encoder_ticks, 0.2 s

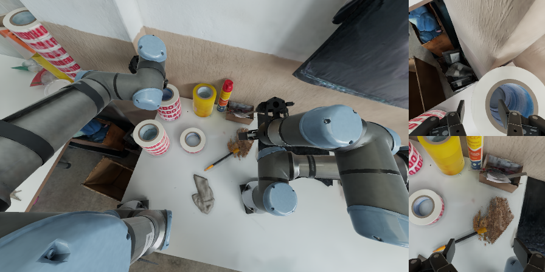R joints -17 -29 -132 -102 71 72, 249 -247 270, 34 0 -94, 0 -100 0, 87. L joints -100 -97 -109 -51 105 -49, 537 147 203, 26 22 -94, 64 -76 0, 55. Camera 77 7 751, 37 -12 -92, -15 -99 7
1859,1717,541,884,2856,2865,87,910,950,805,1462,3245,1494,55

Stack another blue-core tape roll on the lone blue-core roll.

1859,1717,541,884,2856,2865,87,911,946,802,1469,3244,1496,54
